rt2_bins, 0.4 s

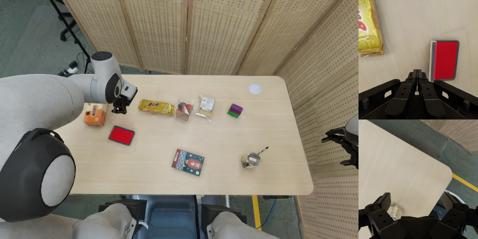R 319 -592 262, 0 0 -100, -85 -52 0, 85. L 495 276 120, -17 3 -99, -96 24 17, 1. Camera 153 -19 887, 38 2 -93, 7 -100 1

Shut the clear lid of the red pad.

0 128 128 128 128 128 128 0 127 128 120 128 128 128 254
